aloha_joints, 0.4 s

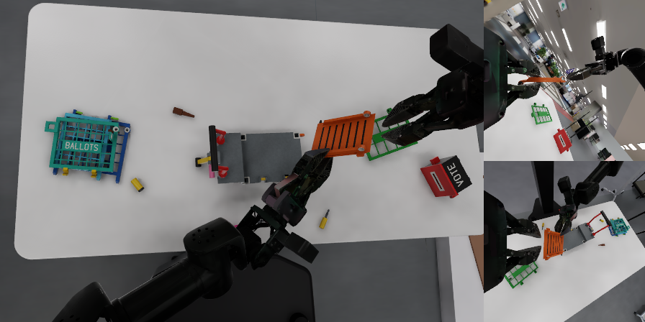R joints -97 -51 91 -99 -44 66 65, 456 -202 251, -14 33 -93, 91 -33 -25, 24. L joints -21 28 -71 -93 -10 -7 32, 425 -113 160, 74 -66 12, -50 -66 -56, 14. Camera 300 194 843, 15 -18 -97, -3 -98 18
[-0.363, 0.492, -1.241, -1.616, -0.168, -0.130, 0.552, 0.14, -1.692, -0.886, 1.587, -1.724, -0.763, 1.147, 1.135, 0.24]

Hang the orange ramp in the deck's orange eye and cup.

[-0.431, 0.453, -1.285, -1.674, -0.318, 0.116, 0.494, 0.00, -1.704, -0.890, 1.608, -1.733, -0.738, 1.117, 1.157, 0.25]
